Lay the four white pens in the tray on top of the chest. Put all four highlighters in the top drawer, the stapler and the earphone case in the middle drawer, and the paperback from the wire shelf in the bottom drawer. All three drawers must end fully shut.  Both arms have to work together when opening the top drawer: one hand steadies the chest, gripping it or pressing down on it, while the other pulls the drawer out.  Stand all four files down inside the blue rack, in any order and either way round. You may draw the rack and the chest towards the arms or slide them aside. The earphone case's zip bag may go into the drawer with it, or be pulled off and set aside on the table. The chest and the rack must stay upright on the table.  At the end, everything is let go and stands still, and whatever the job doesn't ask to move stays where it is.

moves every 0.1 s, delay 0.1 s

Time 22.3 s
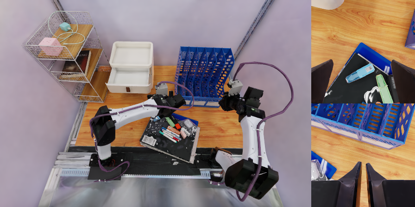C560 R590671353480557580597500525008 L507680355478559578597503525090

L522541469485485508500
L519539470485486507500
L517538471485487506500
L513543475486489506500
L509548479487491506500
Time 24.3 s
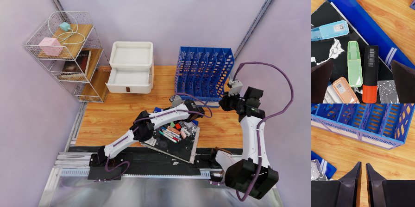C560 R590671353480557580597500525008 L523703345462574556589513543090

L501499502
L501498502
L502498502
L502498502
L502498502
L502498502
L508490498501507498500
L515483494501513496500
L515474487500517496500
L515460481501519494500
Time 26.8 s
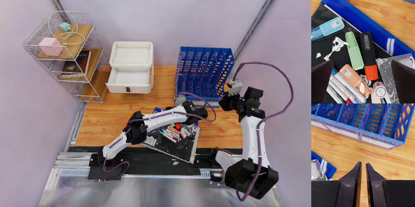C560 R590671353480557580597500525008 L527694340477575562597509525090

L500504499
L500504499
L500503500
L500503500
L500502500
L500502500
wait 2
L503515503500500499500
L506528507501500497500
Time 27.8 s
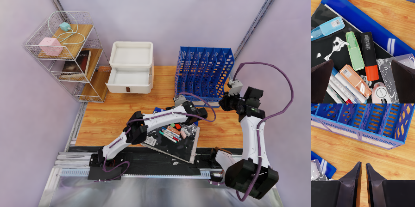C560 R590671353480557580597500525008 L527694340477575562597509525090

L503535507
L501531507500499498500
L502520507501499497500
L503512507501499496500
L498514505500499499500
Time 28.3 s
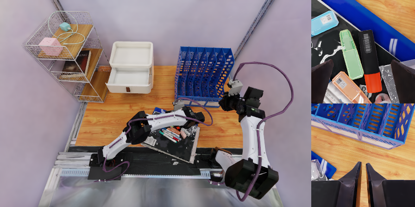C560 R590671353480557580597500525008 L527707340477575562597510524090

L495513503
L497507504
L497504504
L498500503
L497500503
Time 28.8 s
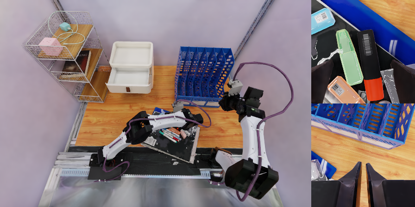C560 R590671353480557580597500525008 L527710340477574563597510524090

L497500502498499500460
L497500502498499500460
L496500502498499500460
L496500501498499500460
L497499500498500500460
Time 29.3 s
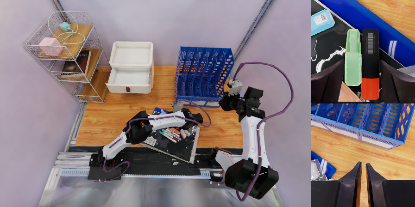C560 R590671353480557580597500525008 L526710341477574563596510525052

L498499499499500500460
L499499498
L496489498498500502490
L493478498497500504490
L498467501498500502490
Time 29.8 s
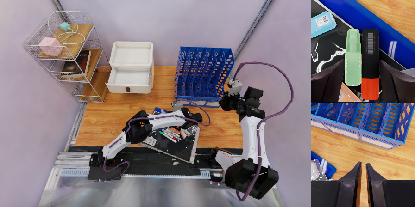C560 R590671353480557580597500525008 L525710340475575562596512525052

L506458506500500498490
L508466506502500497490
L504480503
L500491501
L500494501
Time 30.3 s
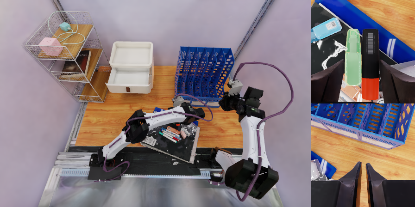C560 R590671353480557580597500525008 L526701342476576561596510525052

L502494502
L503494502
L504494502
L504495502
L502497502
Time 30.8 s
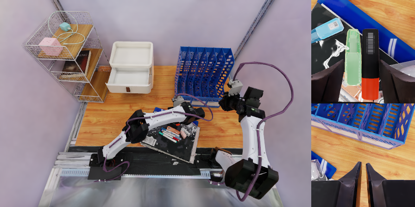C560 R590671353480557580597500525008 L526699342477576561596510525052

hold
hold
hold
L494486507500503503490
L487471513499505506490
L481453527498507505490
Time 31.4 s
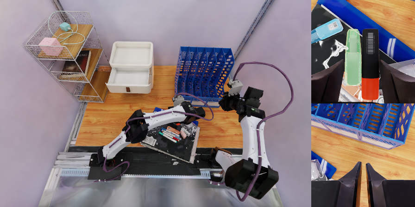C560 R590671353480557580597500525008 L526698342477576561597510523052

L475441538498507504490
L475442543499506502490
L478442541500506499490
L487448535502507495490
L493458531503508493490
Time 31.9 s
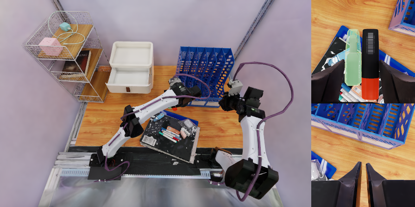C560 R590671353480557580597500525008 L519673360482574565598507519052

L494458534504509491490
L494447541507510486490
L486433547511511482490
L477429547513511483490
L461439539508512490490
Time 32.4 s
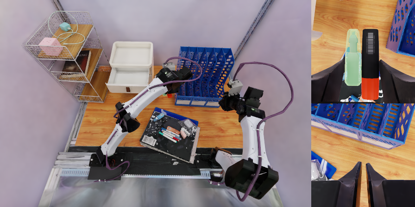C560 R590671353480557580597500525008 L510660374490572569599501513052

L453452534504513495490
L444477525495513503490
L438497518488513508490
L443501518487513506490
L449497518489513504490
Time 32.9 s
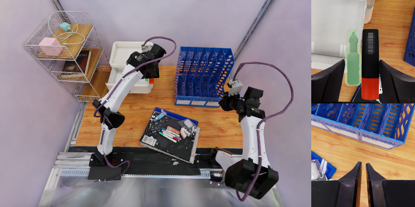C560 R590671353480557580597500525008 L486648384492573567600504508052

L456490523497514498490
L461493528501514495490
L454505525499514496490
L448496526503514493490
L448488523506511492490
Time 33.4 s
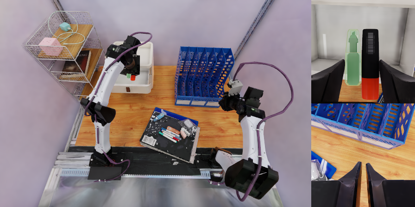C560 R590671353480557580597500525008 L460650390493581558600508501052

L452485521507508491490
L477484517508508492490
L499488514507508493490
L514490511507509494490
L518490510507508494490
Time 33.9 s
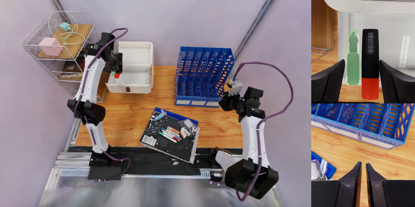C560 R590671353480557580597500525008 L440649393496582557600505500052

L516490511507507494490
L516490511507506494490
L514490510507505495490
L510491508506503496490
L506493505504502498490
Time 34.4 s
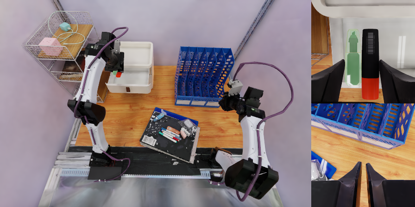C560 R590671353480557580597500525008 L444648395502580560600501494052

L501495503
L499498501
hold
L498499500
L498500499
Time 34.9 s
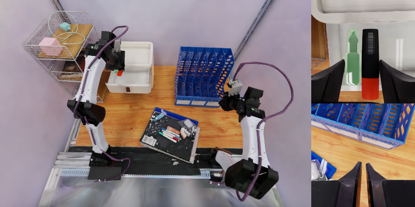C560 R590671353480557580597500525008 L445647396504578562600500493052

L498500499
L498500499
L498500499
L498500499
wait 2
L498511496495499500490
L498523492490499500490
L498532494486499501490
L499540497482499501490
L501544509484499501490
L502546520488499500490
L502545522493499499490
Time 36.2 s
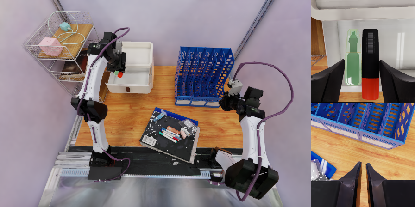C560 R590671353480557580597500525008 L445654398503584554600501493052

L502537523499499498490
L501528523506499498490
L501521521512499497490
L500508517518499497490
L500494518524499496490
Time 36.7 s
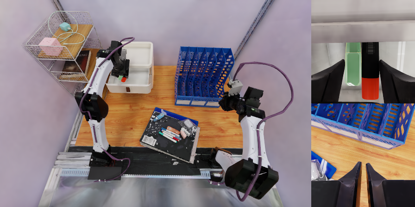C560 R590671353480557580597500525008 L446669400502586551600501493052

L499499510522499497490
L497513500517499498490
L497517500510499499490
L498511506507499500490
L500502513505499500514
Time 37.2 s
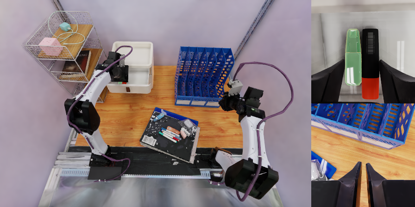C560 R590671353480557580597500525008 L445672397505576565600500493052

L499503510503499500513
L498506506501499501512
L498507504
L498508503
L498509501
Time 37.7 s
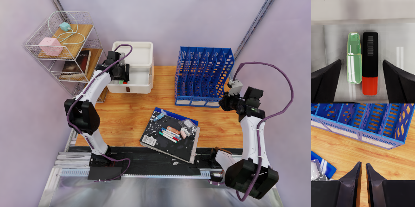C560 R590671353480557580597500525008 L445670400505573569600500493063

L499510500
L498502492495500501500
L497494485493500501500
L497482480492500501500
L497468479492500501500
